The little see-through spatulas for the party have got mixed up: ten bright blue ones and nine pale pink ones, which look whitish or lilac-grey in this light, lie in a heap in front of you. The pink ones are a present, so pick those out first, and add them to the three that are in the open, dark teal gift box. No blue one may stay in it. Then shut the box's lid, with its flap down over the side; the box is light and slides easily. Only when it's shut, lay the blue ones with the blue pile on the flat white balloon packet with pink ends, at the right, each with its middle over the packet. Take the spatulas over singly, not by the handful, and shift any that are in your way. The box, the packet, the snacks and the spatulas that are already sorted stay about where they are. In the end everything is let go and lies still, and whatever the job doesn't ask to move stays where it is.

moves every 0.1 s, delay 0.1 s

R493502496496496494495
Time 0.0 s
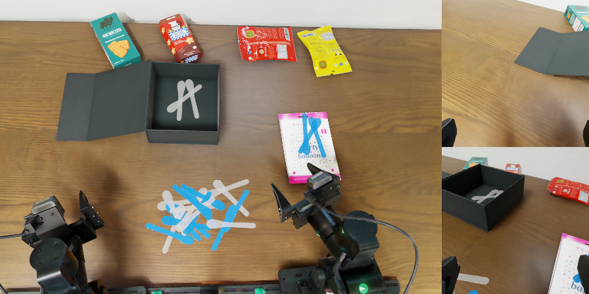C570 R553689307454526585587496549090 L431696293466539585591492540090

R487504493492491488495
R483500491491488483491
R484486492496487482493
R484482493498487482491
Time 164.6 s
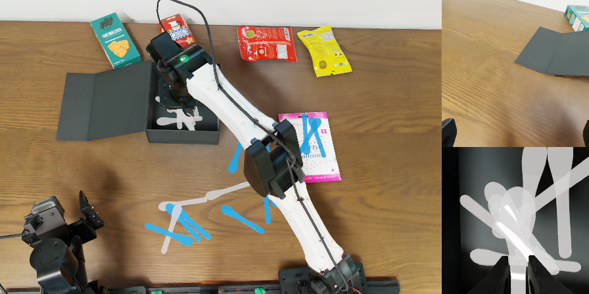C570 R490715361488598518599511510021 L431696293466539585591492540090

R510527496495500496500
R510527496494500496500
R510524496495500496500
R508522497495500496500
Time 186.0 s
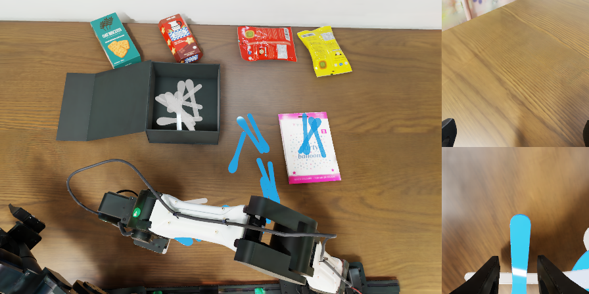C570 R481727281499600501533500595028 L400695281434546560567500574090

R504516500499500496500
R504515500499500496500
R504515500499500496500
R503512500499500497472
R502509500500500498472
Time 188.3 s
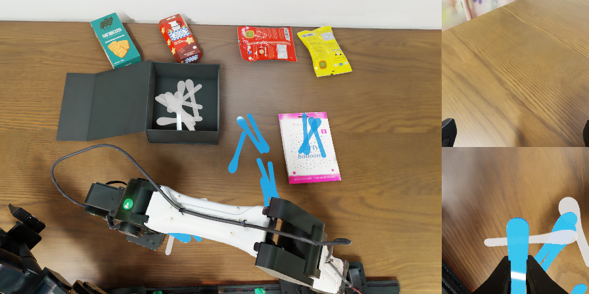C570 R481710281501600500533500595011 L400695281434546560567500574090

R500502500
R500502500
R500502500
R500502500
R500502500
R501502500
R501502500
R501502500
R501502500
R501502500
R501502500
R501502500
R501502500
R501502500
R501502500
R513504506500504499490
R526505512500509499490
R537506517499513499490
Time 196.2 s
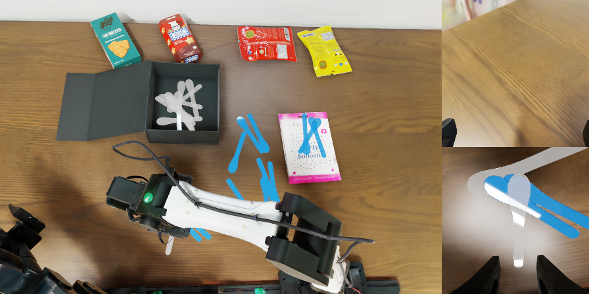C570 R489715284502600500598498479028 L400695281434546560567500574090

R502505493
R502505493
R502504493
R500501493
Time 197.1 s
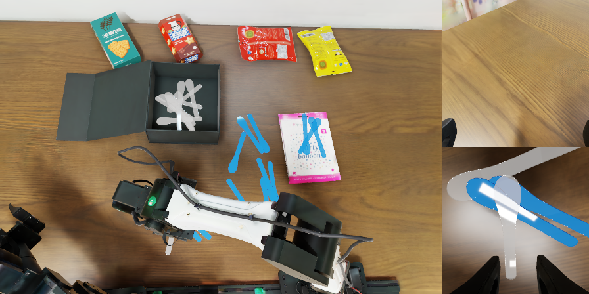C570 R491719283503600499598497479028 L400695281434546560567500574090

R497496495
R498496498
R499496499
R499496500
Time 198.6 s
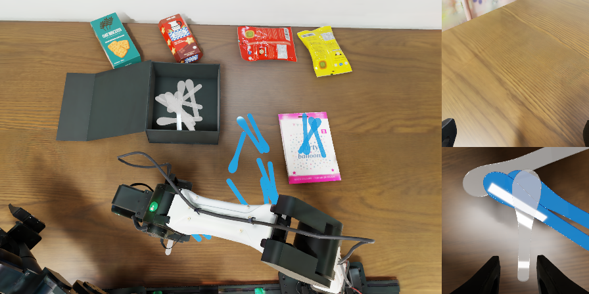C570 R488721282497600501598503480028 L400695281434546560567500574090

R509531501498500494500
R508523502498500495500
R507518502499500496500
R507516502499500496500
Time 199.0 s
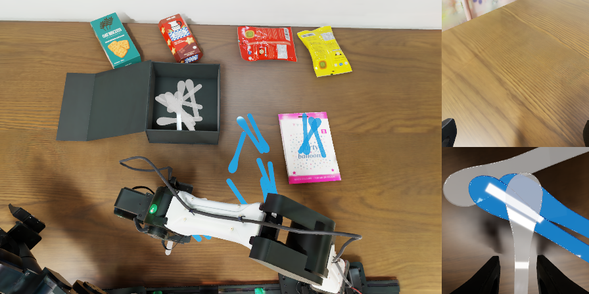C570 R488726282498600501598502480028 L400695281434546560567500574090

R507516502498500496500
R507515502498500496500
R507515502499500496500
R506513502499500496473
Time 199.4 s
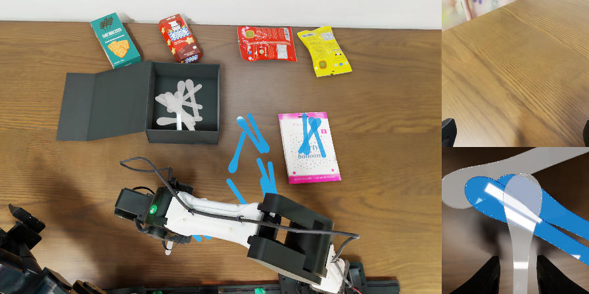C570 R489728282499600500598501480028 L400695281434546560567500574090

R504508502499500498473
R504508502499500497491
R504508502499500497491
R503496502499501498491
R501485503
R499463504
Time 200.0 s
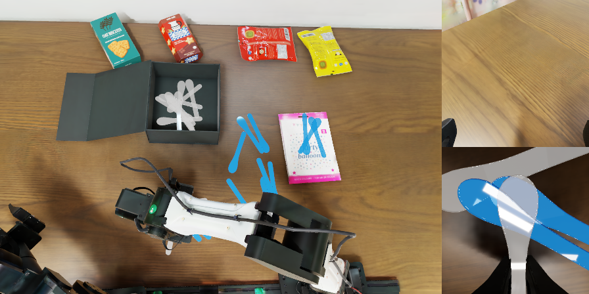C570 R490728282502600500598498480011 L400695281434546560567500574090

R490441506
R483425507502500507491
R482416507503500509491
R483437507503500510491
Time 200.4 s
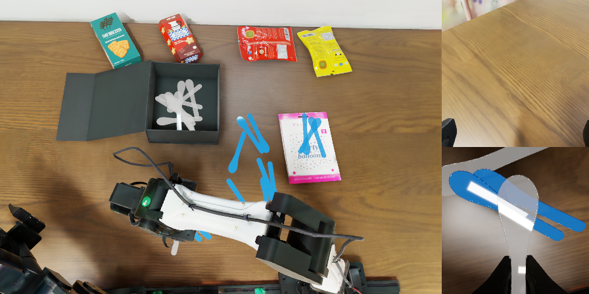C570 R493715281510599497597489480011 L400695281434546560567500574090

R485462506503500509491
R492480504502500506491
R494485503502500505491
R493485503502500505491
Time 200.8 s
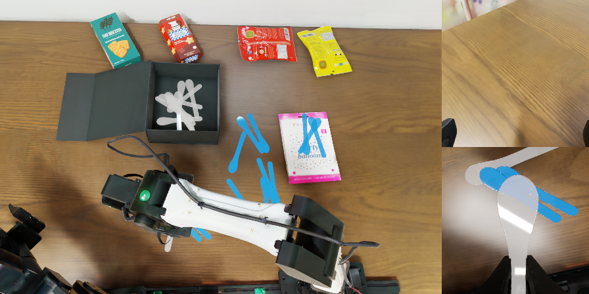C570 R490706282506600498598494480011 L400695281434546560567500574090

R494485503502500505491
R493485504502500505491
R495487503501500504491
R498492502
R500497501
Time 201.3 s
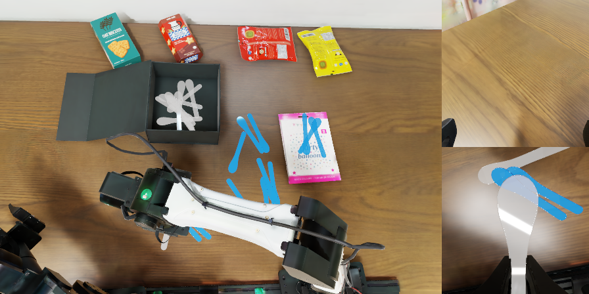C570 R488703283502600500598498480011 L400695281434546560567500574090

hold
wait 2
R501492510501498500491
R502483519501495500491
R502485532503491501491
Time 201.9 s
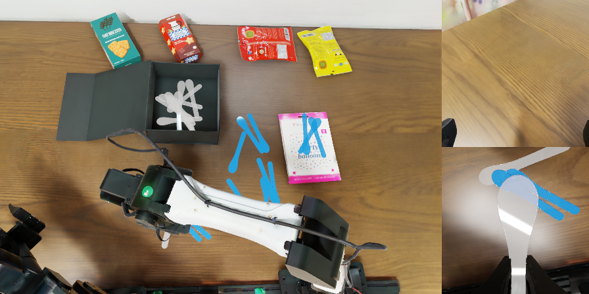C570 R489700285502600500598498481011 L400695281434546560567500574090

R502493538504488501491
R505502541505487499491
R506507542505486498491
R506510543505486497491
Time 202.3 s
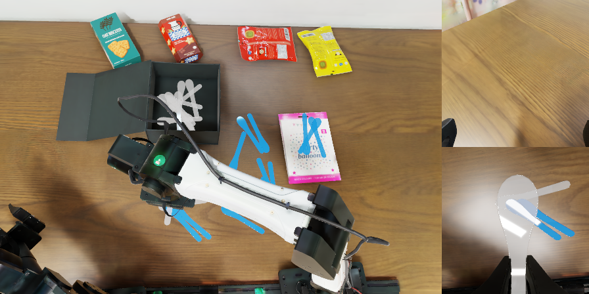C570 R490694297496600503599504489011 L400695281434546560567500574090

R506514543505486496491
R505515543505486497491
R504514543505486497491
R505514544505486497491
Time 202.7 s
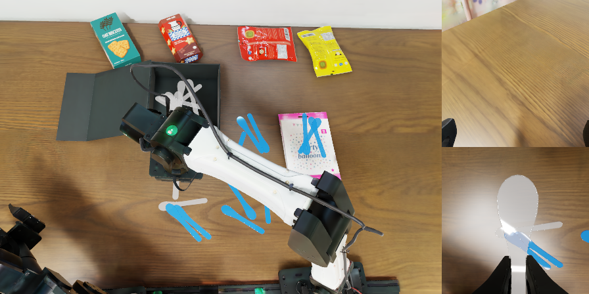C570 R492694310494600507600506500011 L400695281434546560567500574090

R504514544505486497491
R504515544505487496491
R504515544505487496491
R504515543505487497491
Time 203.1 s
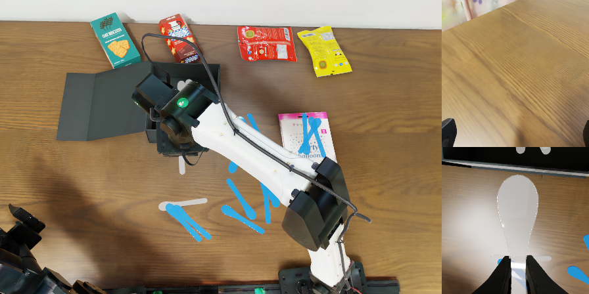C570 R493694324492599512599507511011 L400695281434546560567500574090

R504515544504487497491
R504515543504486497491
R504517542503486497491
R504518541503486497491
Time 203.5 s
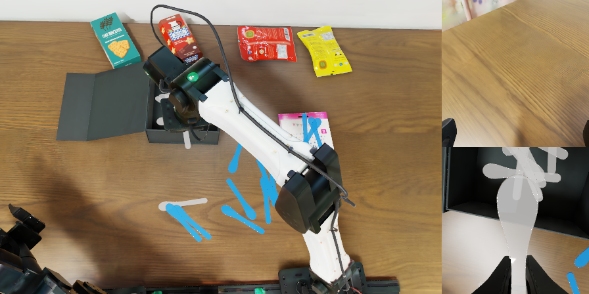C570 R495693339489598517597507522011 L400695281434546560567500574090

R503519541503486497491
R503526537501485497491
R503532534499484496491
R501544522495485494491
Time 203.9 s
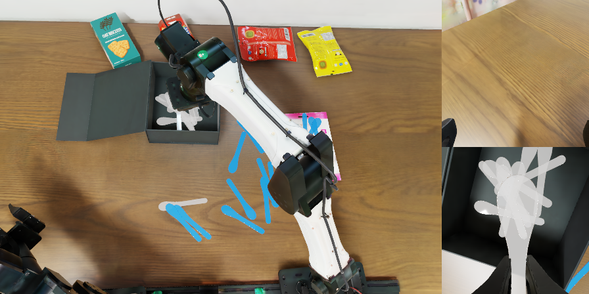C570 R497694354487597522594505533011 L400695281434546560567500574090

R499554512492485492491
R497557502491487492491
R496553498492489494491
R498545497493492495491
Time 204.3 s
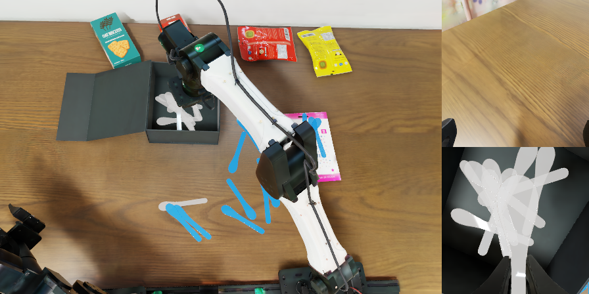C570 R498706358491598516589501545011 L400695281434546560567500574090

R497534498495495497491
R498534497494496497491
R498533498494497497491
R498533498494497497491
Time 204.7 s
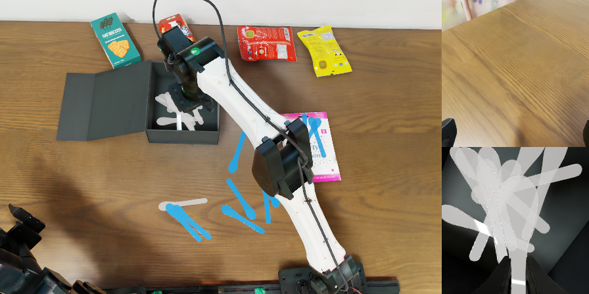C570 R498711358493599513587500550011 L400695281434546560567500574090

R499532497494498497491
R499530496495498497491
R499529496495498497491
R500528495494498497491
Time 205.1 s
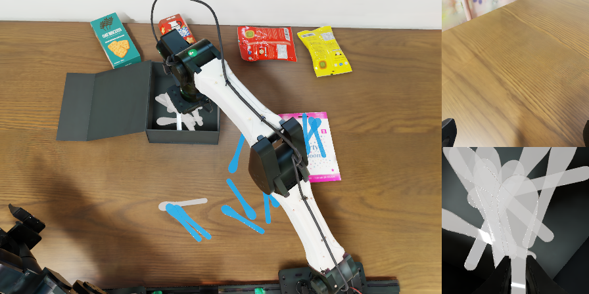C570 R497715359494599511586499551011 L400695281434546560567500574090

R500529495495499498491
R500528496495499498491
R501526494495499498519
R502527493494500498519
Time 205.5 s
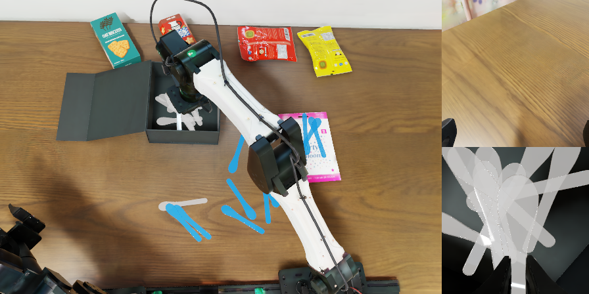C570 R497716359494599511585499552013 L400695281434546560567500574090

R502527493494500497514
R502527493494500497500
R502527493495500497500
R501526493495500498500
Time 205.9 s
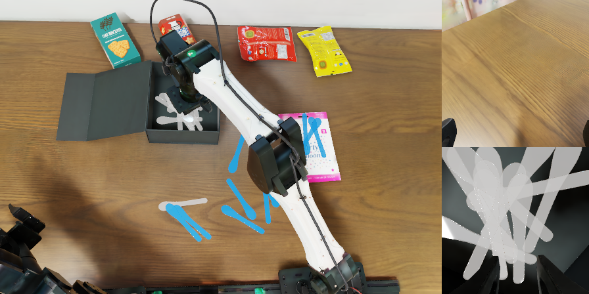C570 R497716359494599511585499553028 L400695281434546560567500574090

R502523493495500498500
R502517494496500498500
R501509496
R500503498
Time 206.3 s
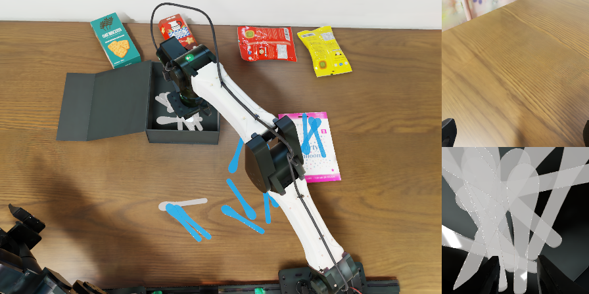C570 R498722358496600507585500553028 L400695281434546560567500574090

hold
hold
hold
hold
hold
R499498500
R499498500
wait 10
R500475501504499503500
R499451501508498505500
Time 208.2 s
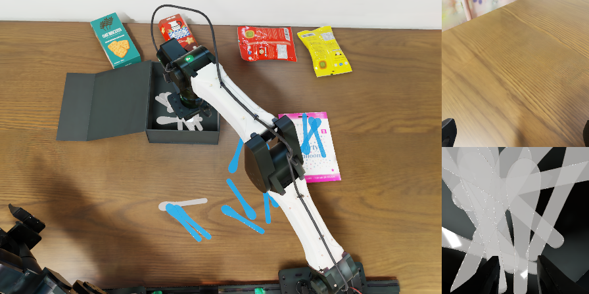C570 R498723358496600506585500553028 L400695281434546560567500574090

R498435497511497507500
R495423495515496509500
R494435483508495505500
R493454470499494498500
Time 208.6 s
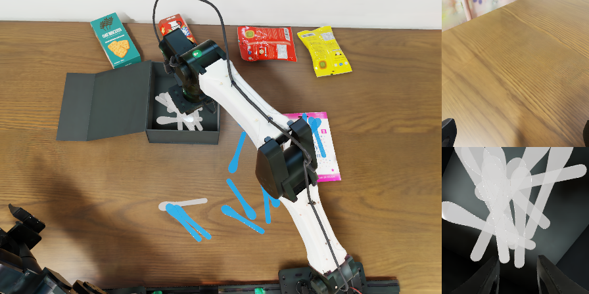C570 R498707357490598515585501553028 L400695281434546560567500574090

R489478461494494494500
R484487464495494496500
R485498463493495495500
R488500462493496495500
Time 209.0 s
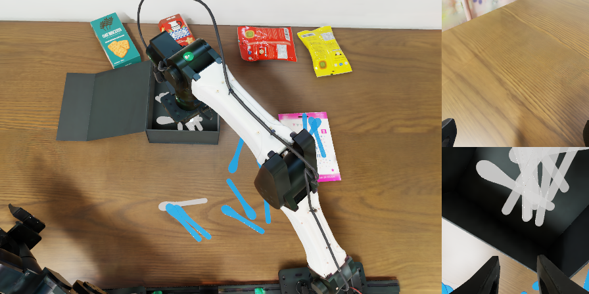C570 R496699344495600507581500559028 L400695281434546560567500574090

R486502464496497497500
R487505461498497498500
R490505456498497499500
R490496457501497501500
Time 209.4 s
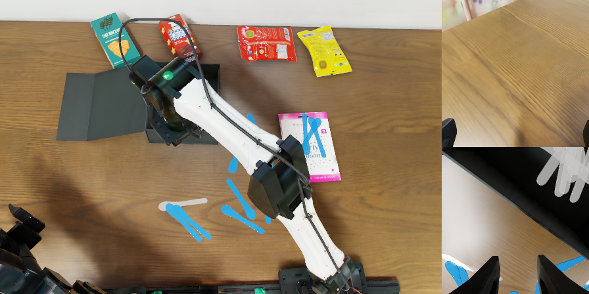C570 R492704331502600499578499563028 L400695281434546560567500574090

R491491458502498503505
R491493458502498502505
R492497458501498501500
R492500458500498501500
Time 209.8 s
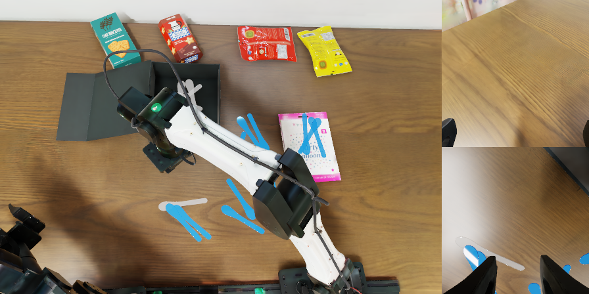C570 R489706317502600499575499567033 L400695281434546560567500574090

R493500459500497501500
R493499459
R494495472
R495498476501499502500
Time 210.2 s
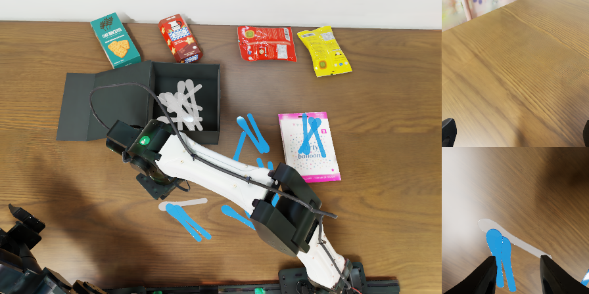C570 R487709304504600499572498570033 L400695281434546560567500574090

R496501479
R497502478501499501500
R500503482
R502502490
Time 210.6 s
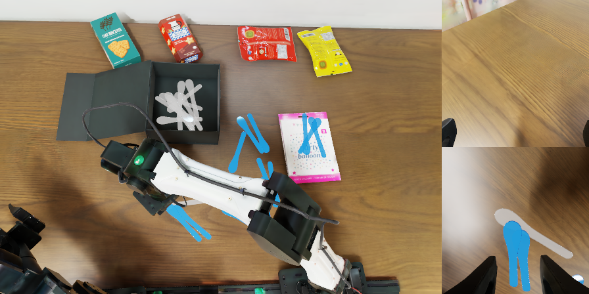C570 R485713297504600498571498571033 L400695281434546560567500574090

R505502495
R504500496
R504499497
R503498497
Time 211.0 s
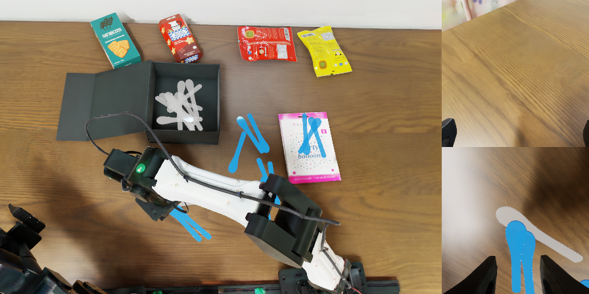C570 R486717296505600498571498571033 L400695281434546560567500574090

R503498497
R503498497
R502495498
R501492498
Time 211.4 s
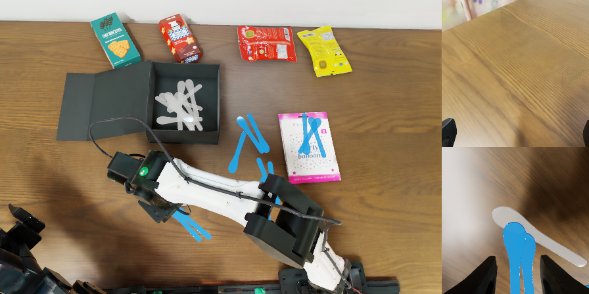C570 R488719295505600498571498570033 L400695281434546560567500574090

R500491499501499503500
R500491499501499503500
R500491498501499503500
R499491499
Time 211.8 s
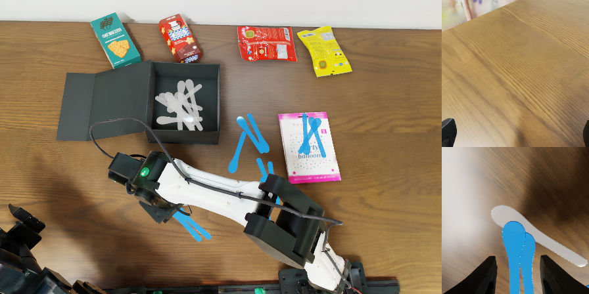C570 R488719295505600498571498570033 L400695281434546560567500574090

R499492499
R499496499
hold
hold
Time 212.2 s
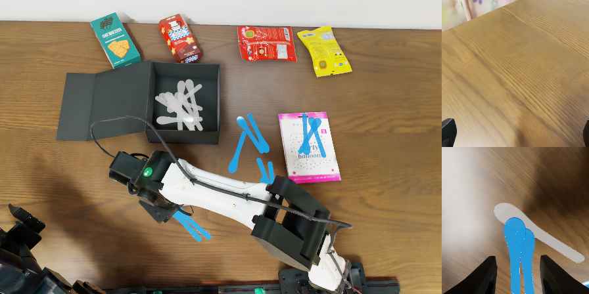C570 R488717295502600499571499570033 L400695281434546560567500574090

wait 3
R500512498
R500524496
R502530496
R504532497
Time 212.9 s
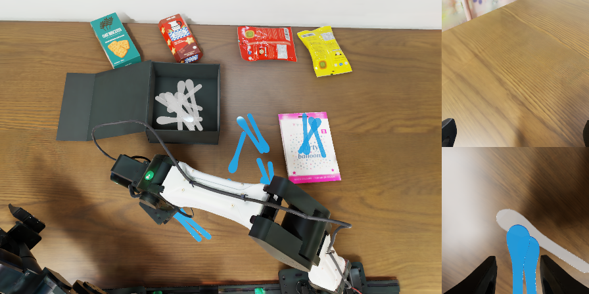C570 R487721294499600500570500571033 L400695281434546560567500574090

R504529498499501496500
R506528498498501495500
R506523497498501495500
R506518498498501495500
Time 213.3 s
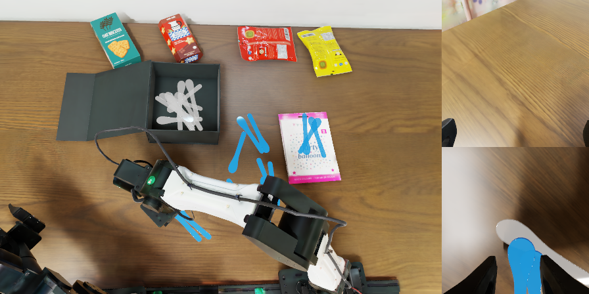C570 R487725294498600501570501571033 L400695281434546560567500574090

R505516498498501496500
R505515498498501496500
R505516498498501496500
R505515499498501496500
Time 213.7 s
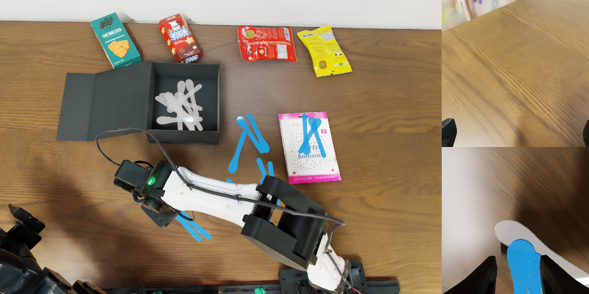C570 R487726294499600501570501571033 L400695281434546560567500574090

R504513499499501496468
R503508499499501498468
R501508497498501499481
R501508497498501499481
